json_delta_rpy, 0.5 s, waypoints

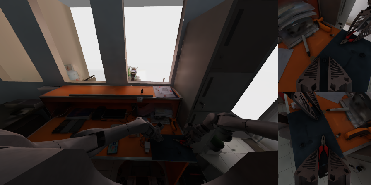R 192 -371 25, 13 32 -94, 93 -36 0, 42. L 235 -175 22, 37 -44 -82, -77 -64 -1, 35. Base. Camera -233 24 735, 89 1 -46, 1 -100 0

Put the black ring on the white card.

{"right": {"grip": 0.00}, "left": {"position": {"x": 0.5, "y": 2.3, "z": -0.3}, "rotation": {"roll": 0.1, "pitch": -0.1, "yaw": 0.0}, "grip": 0.15}, "base": {"forward": 0.0, "left": 0.1, "turn_left": 0.0}}
